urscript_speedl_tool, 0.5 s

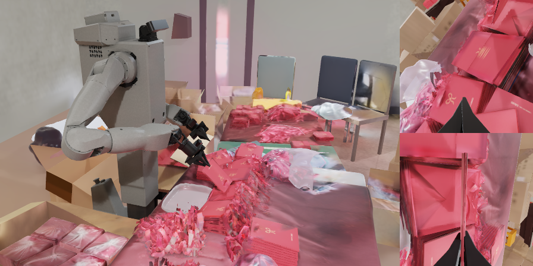R 36 723 1551, 74 67 -8, 65 -73 -20, 3. L 45 710 1847, 64 33 -70, -70 63 -34, 0. Camera 925, 0 34 94, 100 0 0

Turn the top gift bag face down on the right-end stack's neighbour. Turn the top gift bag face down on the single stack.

speedl(in_tool([0.000, 0.097, -0.022, 0.50, 0.01, 0.08]), a=5) # right
rq_move(255) # right
speedl(in_tool([-0.011, -0.008, -0.008, -0.16, 0.15, 0.34]), a=5) # left
rq_move(209) # left
